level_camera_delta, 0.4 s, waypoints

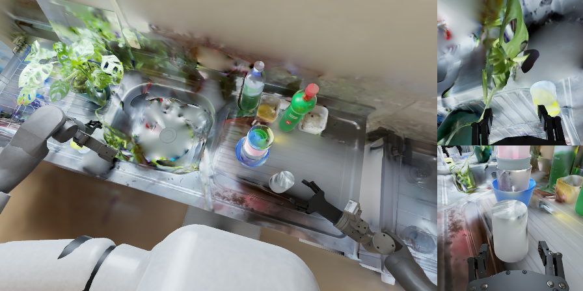R 273 730 74, -77 18 62, 63 0 78, 72. L -458 713 274, -23 94 24, -58 7 -81, 67. Camera 923, 0 95 31, 100 0 0

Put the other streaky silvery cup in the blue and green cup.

R500500500500500500501 L451499469497491509501
